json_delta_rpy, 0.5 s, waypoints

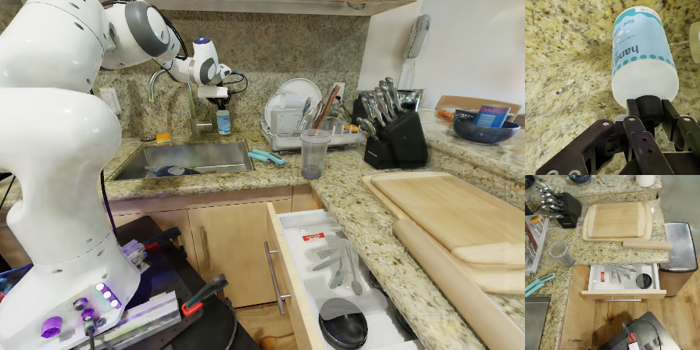R 715 551 161, 43 35 -83, -65 76 -2, 27. Camera 35 -435 368, 63 63 -46, 71 -71 0

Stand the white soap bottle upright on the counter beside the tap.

{"arm": {"position": {"x": 4.1, "y": -4.1, "z": -23.8}, "rotation": {"roll": -0.7, "pitch": 2.2, "yaw": 0.0}, "grip": 0.00}}
